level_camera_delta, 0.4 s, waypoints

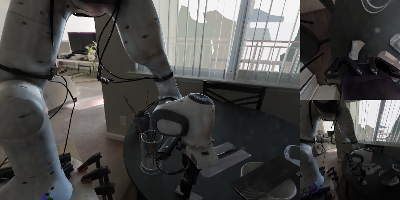R 144 524 438, 1 100 0, 53 0 85, 60. Camera 562, 0 39 92, 100 -1 0

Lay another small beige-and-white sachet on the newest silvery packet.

R498522501501500501492
